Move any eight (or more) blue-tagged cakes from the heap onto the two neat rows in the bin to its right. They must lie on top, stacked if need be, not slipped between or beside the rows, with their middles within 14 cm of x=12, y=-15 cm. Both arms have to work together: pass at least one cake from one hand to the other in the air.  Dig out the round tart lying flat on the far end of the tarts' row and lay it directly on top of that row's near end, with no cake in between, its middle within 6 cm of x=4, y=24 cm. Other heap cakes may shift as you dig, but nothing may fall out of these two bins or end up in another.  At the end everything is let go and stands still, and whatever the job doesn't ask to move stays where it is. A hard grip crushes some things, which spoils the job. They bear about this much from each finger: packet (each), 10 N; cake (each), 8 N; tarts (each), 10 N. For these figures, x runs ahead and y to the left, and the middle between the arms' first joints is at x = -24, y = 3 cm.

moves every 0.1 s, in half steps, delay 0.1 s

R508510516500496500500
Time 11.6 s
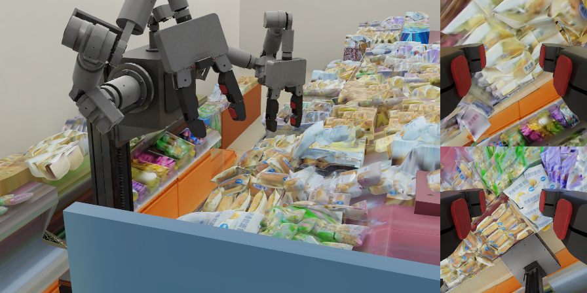C520 R499607592531594488415522451106e434553571 L571671788500600499411500454106e555608834

R519516534497492499500
R532534558497488499500
R544548578497484499500e512492515
R552558594497480499500e523492521
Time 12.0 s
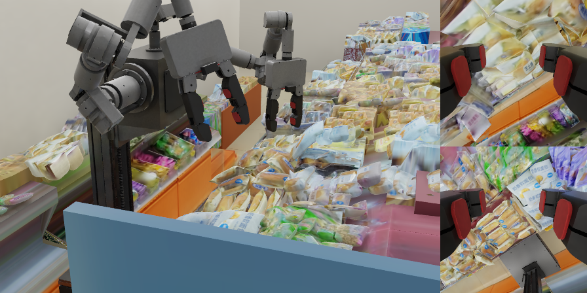C520 R505616602531594489419520445106e438554572 L571671788500600499411500454106e555608834

R557562601495478498500
R558566604495478498500
R559566606495478498500
R559566606495476498500
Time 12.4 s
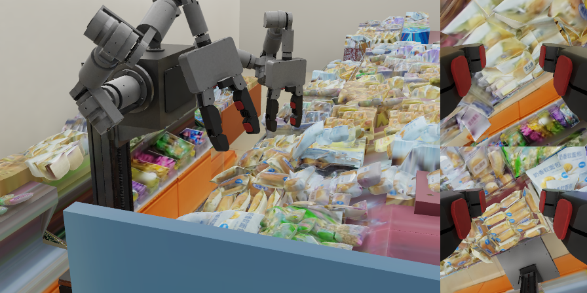C520 R514628621533594491427519434106e446555578 L571671788500600499411500454106e555608834

R558564604496476500500
R559566606497478499500
R559566606497478497500
R557566607495476498500
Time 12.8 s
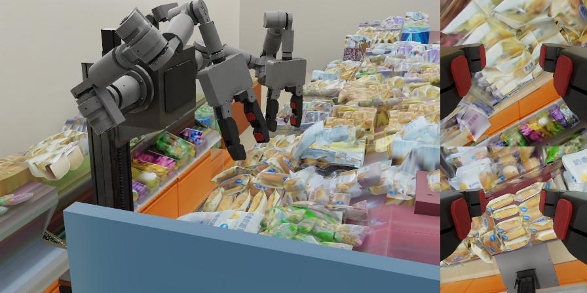C520 R527645645535593494440517422106e462560591 L571671788500600499411500454106e555608834

R557566607495476498500
R557566607496478500500
R557566607496478500500
R557566607495476498500
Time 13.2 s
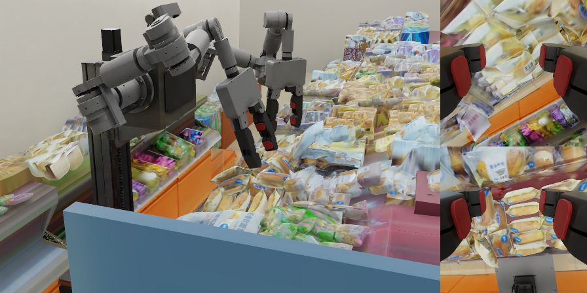C520 R539660666536593497453515413106e474568606 L571671788500600499411500454106e555608834

R557566607497476497500
R551566596497478499500
R548564583497482499500
R537552553497490499500
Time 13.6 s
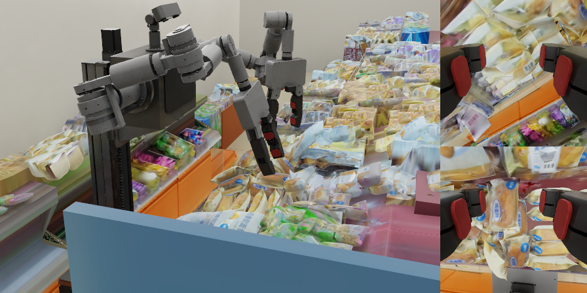C520 R550675685536593500467513407106e480577621 L571671788500600499411500454106e555608834

R524540523
R510520511
R505500507
R504494505
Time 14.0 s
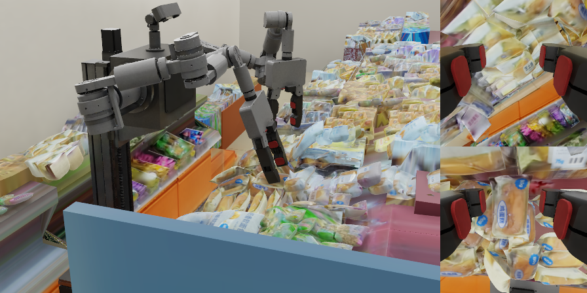C520 R552682687535593499467512406106e482581626 L571671788500600499411500454106e555608834

R505494507
R502494506
R502494506
R503498503
hold
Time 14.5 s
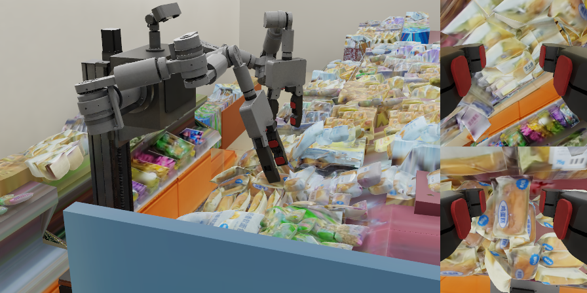C520 R552681688536593500468512406106e482581626 L571671788500600499411500454106e555608834

hold
hold
R503506501
R507512502
R507516502
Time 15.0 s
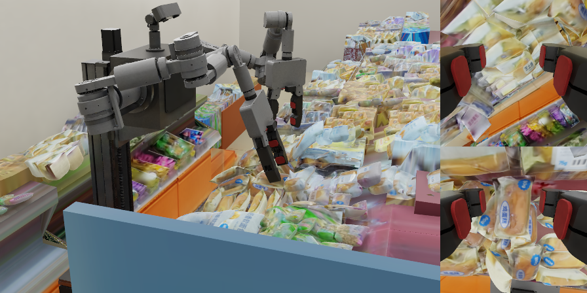C520 R553682688537593500468512406106e482582627 L571671788500600499411500454106e555608834

R506516500
R509516501500500500493
R509516501500500500493
R507516502
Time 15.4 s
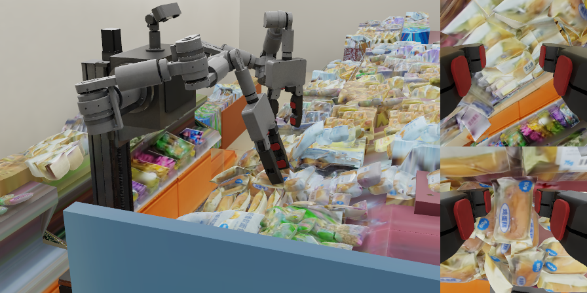C520 R555685688537593500468512406101e482584627 L571671788500600499411500454106e555608834

R506516500e506522498
R506516500e506524498
R508516499
R506514500
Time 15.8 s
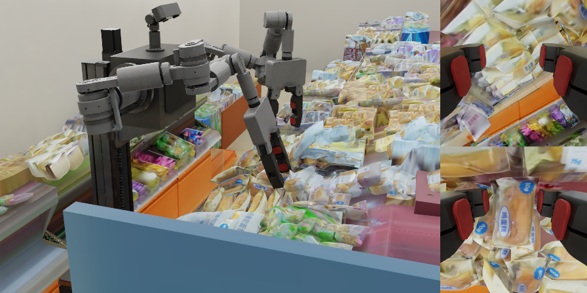C520 R557688688536593500468512406100e483587628 L571671788500600499411500454106e555608834

R504512500
R503510503
R503510501
R504510500
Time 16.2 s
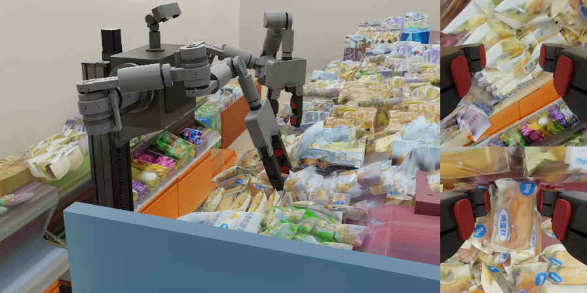C520 R558690688537593500468512406099e483589628 L571671788500600499411500454106e555608834

R504510500
R503512501e503518497
R503512501e503520497
R503510501
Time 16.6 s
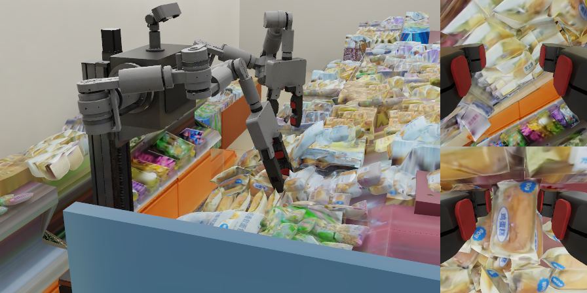C520 R559692688537593500468512406098e484591628 L571671788500600499411500454106e555608834

R500500500
R500500500
hold
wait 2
R498500501500500500474
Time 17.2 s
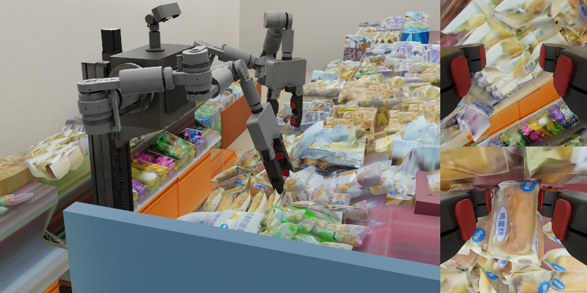C520 R559693688537593500468512406099e484592629 L571671788500600499411500454106e555608834

R498502501500500500474
hold
R500500500500500500508
hold
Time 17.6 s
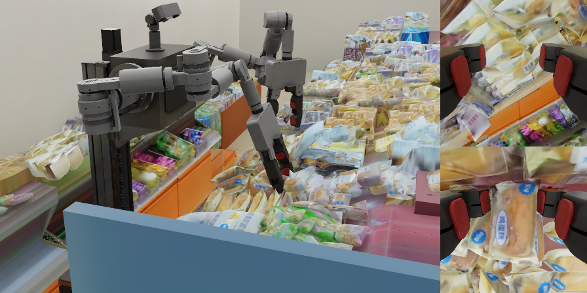C520 R559693688537593500468512406078e484592629 L571671788500600499411500454106e555608834

R500500500500500500508
hold
R500500500500500500507
hold
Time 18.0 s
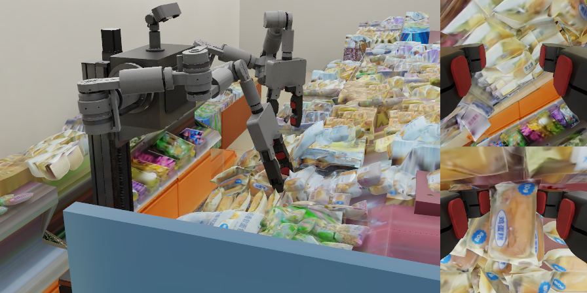C520 R559693688537593500468512406077e484592628 L571671788500600499411500454106e555608834

R500500500500500500507
hold
R500500500500500500507
hold
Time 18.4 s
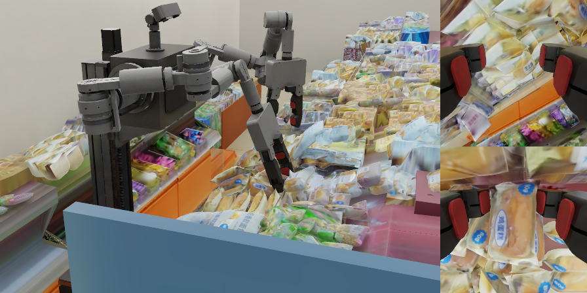C520 R559693688537593500468512406076e484592628 L571671788500600499411500454106e555608834

R500500500500500500507
hold
R500500500500500500506
R500500500500500500505
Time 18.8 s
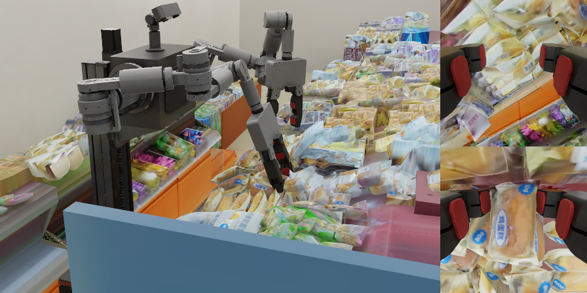C520 R559693688537593500468513406075e484592628 L571671788500600499411500454106e555608834

hold
R500500500500500500505
R500500500500500500506
R500500500500500500506
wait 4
R494490500
R487480500
R479472501
R475462501
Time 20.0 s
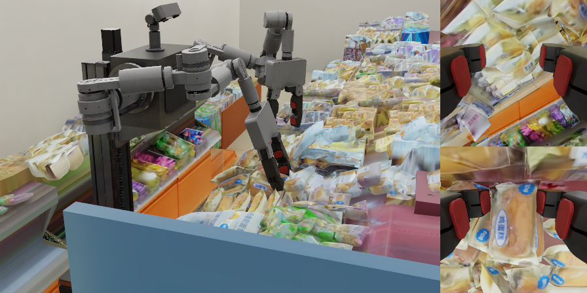C520 R556690689537593500468512406075e484590628 L571671788500600499411500454106e555608834

R470452500
R465444502
R470454500
R480466499
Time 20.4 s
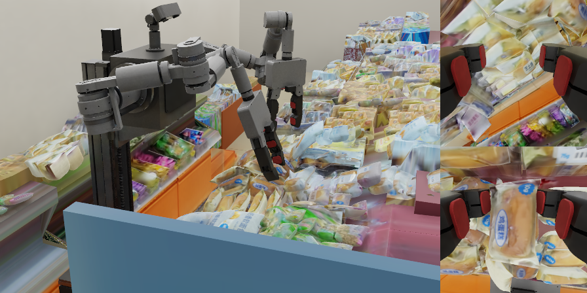C520 R550680690537593500469513406075e483585626 L571671788500600499411500454106e555608834

R491482499
R497496499
hold
hold
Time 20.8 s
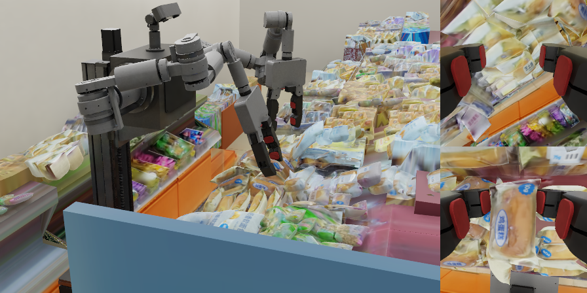C520 R548678689537593500468512406075e482583625 L571671788500600499411500454106e555608834

hold
R492500484
R483500466
R472500431497502499500
R461502406497502497500
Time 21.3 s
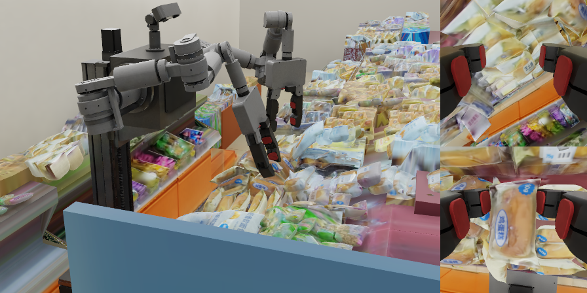C520 R545677682537593500468512406075e481582616 L571671788500600499411500454106e555608834

R456506388497500497500
R462508375497500497500
R464510368497502497500
R468508367497504497500
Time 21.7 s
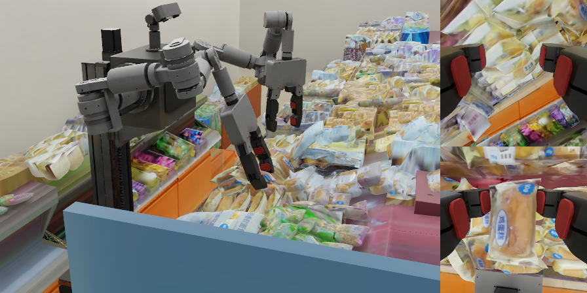C520 R536679656539592497468510406075e474582593 L571671788500600499411500454106e555608834

R473508369497502497500
R477508368499502496500
R483516380499502496500
R489522391497502497500e421502425
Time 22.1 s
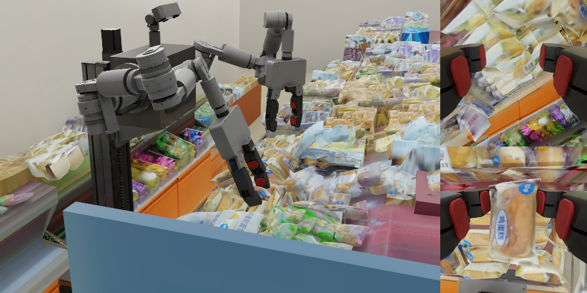C520 R530681628541591494467509406075e461583573 L571671788500600499411500454106e555608834

R495534434e448492457
R498544471
R502538493
R501528497500500500505e497496499
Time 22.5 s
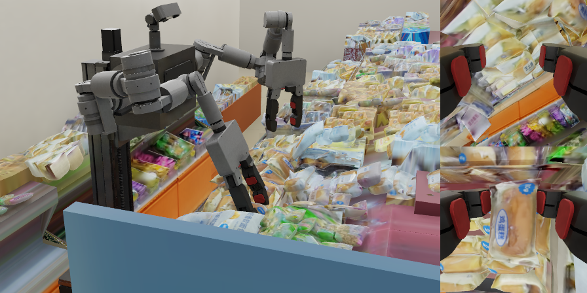C520 R530689619542591493467508406075e453583565 L571671788500600499411500454106e555608834

R501514502500500500505e496484501
R500504500500500500505
R500500500502500499531
R500500500500500500531
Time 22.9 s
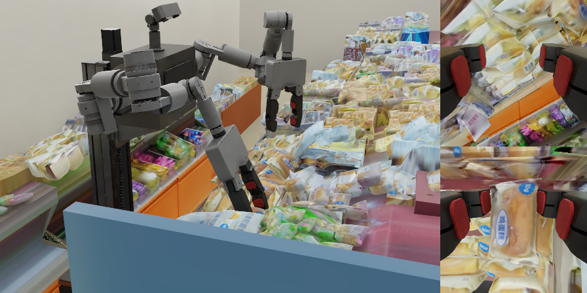C520 R529692620542591494467509406095e453582565 L571671788500600499411500454106e555608834

R500500500500500500505
hold
hold
hold
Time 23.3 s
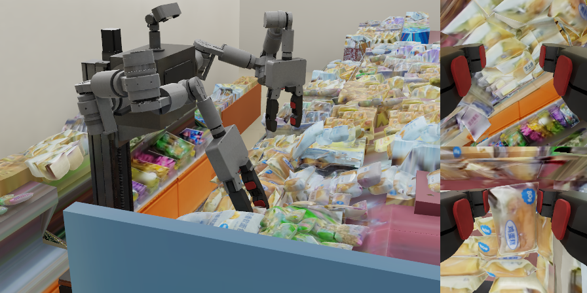C520 R529692620542591494467509406098e453583565 L571671788500600499411500454106e555608834

hold
hold
hold
hold
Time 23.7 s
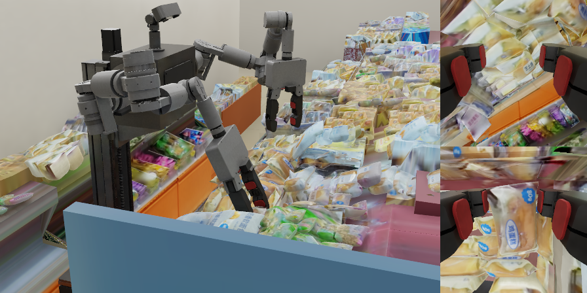C520 R529692620542591494467509406100e453583565 L571671788500600499411500454106e555608834

hold
hold
hold
hold
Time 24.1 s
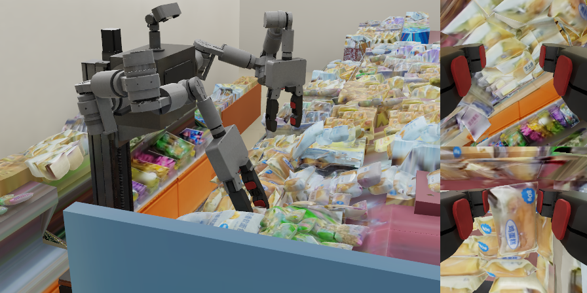C520 R529692620542591494467509406100e453583565 L571671788500600499411500454106e555608834

hold
hold
hold
hold
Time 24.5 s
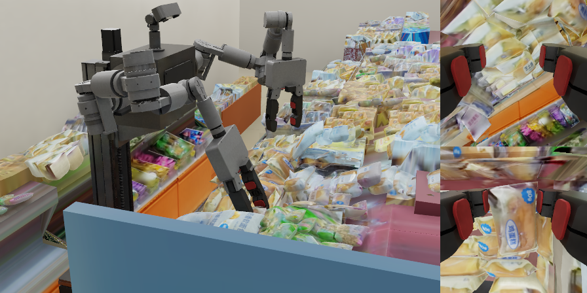C520 R529692620542591494467509406098e453583565 L571671788500600499411500454106e555608834

hold
hold
hold
hold
